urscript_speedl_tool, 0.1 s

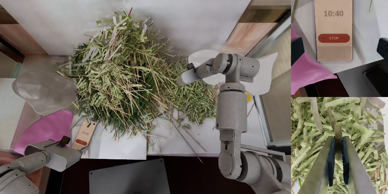R 188 674 349, -5 94 33, 94 -7 33, 7. L -340 701 36, 10 96 28, 95 0 -31, 94. Base. Camera 776, -3 94 35, 100 3 0

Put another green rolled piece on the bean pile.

speedl(in_tool([0.098, 0.054, 0.007, 0.01, 0.29, 0.45]), a=5) # right
rq_move(255) # right
speedl(in_tool([0.000, 0.000, 0.000, 0.00, 0.00, 0.00]), a=5) # left
rq_move(0) # left
set_base([0.000, 0.000, 0.00])
